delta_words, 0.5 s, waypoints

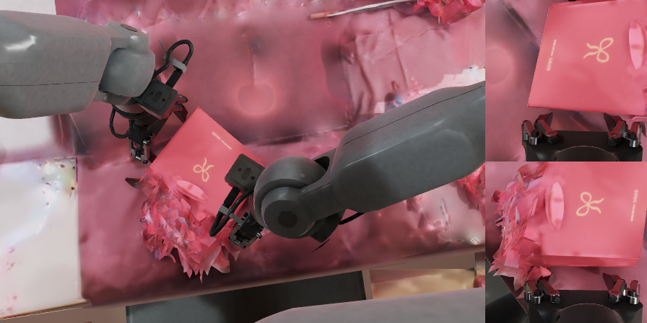R 11 1061 175, -17 98 9, 51 1 86, 80. L -121 1060 296, 18 98 -9, -51 1 -86, 81. Camera 1076, 0 97 24, 100 0 0

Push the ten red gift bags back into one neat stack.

R left 7 down 1 away 14 tipaway 1 open 1 L right 8 down 4 near 13 tipnear 1 open 1
